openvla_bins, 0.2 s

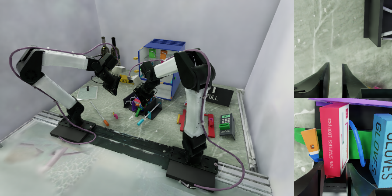R -18 27 919, -43 51 75, 50 -56 66, 19. L -193 -32 956, 32 40 86, 82 32 -46, 11. Camera 627, 0 -82 -58

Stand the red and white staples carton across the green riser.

128 128 128 128 128 128 38 128 128 128 128 128 128 31
